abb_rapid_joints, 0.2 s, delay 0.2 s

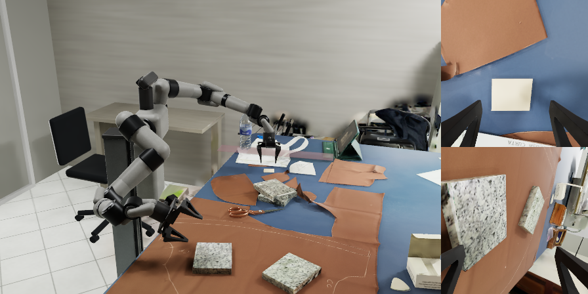R joints 38 42 85 -99 2 -56 -72, 301 -566 112, 86 6 -50, 50 3 86, 90. L joints -67 46 -62 -87 14 28 -68, 555 160 52, 1 -30 -95, -100 -5 1, 64. Torso joints 704. Base. Camera 484 -1689 793, -8 94 -34, 100 8 0
T_ROB_R: MoveAbsJ [37.9,41.9,85.0,-99.3,2.5,-55.9,-71.7], vmax, fine, tool0;
T_ROB_R: g_MoveTo 90.0;
T_ROB_L: MoveAbsJ [-67.1,45.7,-62.5,-87.1,14.1,27.6,-67.9], vmax, fine, tool0;
T_ROB_L: g_MoveTo 64.0;
Set_torso [704.0];
Set_base [0.0,0.0,0.0];

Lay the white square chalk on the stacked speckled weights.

T_ROB_L: MoveAbsJ [-65.8,45.0,-62.5,-86.2,13.4,26.5,-67.3], vmax, fine, tool0;
T_ROB_L: g_MoveTo 65.2;
